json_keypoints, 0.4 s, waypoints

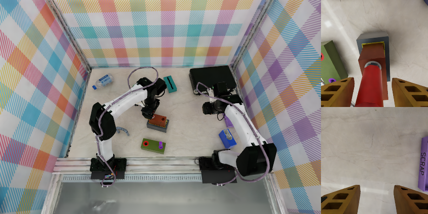R 269 -270 169, 37 4 -93, 12 -99 0, 39. L 256 58 156, -2 -2 -100, 91 -41 -2, 45. Camera -172 1 967, 50 1 -87, -1 -100 -1
{"right": {"points": [224.5, -275.7, 280.0, 265.4, -241.0, 168.6, 272.7, -299.6, 168.7]}, "left": {"points": [258.9, 60.3, 276.1, 285.4, 45.1, 155.6, 226.4, 71.7, 156.7]}}

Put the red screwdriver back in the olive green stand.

{"right": {"points": [224.8, -275.8, 280.1, 265.6, -240.4, 168.8, 273.1, -299.9, 168.8]}, "left": {"points": [259.1, 59.5, 277.8, 266.6, 27.7, 157.8, 245.3, 89.4, 157.8]}}
